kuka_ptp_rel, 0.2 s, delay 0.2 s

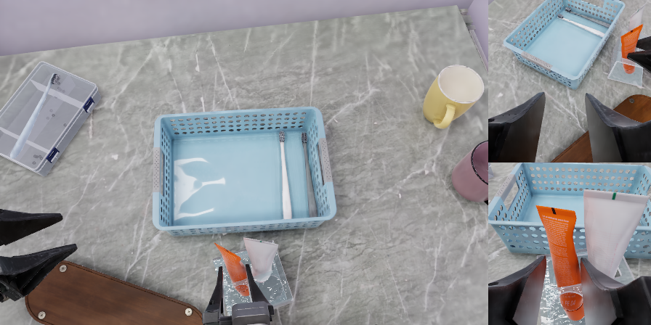R joints 80 116 41 72 82 2, 223 16 107, 100 -3 0, -3 -100 1, 36. L joints 17 71 51 -35 75 53, 286 228 223, 43 -88 -21, -90 -44 0, 44. Camera 134 15 743, 38 -6 -92, -14 -99 0

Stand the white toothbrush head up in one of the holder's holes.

R: PTP_REL {A1 0.47, A2 -3.80, A3 3.76, A4 -24.27, A5 -0.03, A6 16.42}
R: GRIP(35.9)
L: GRIP(44.5)
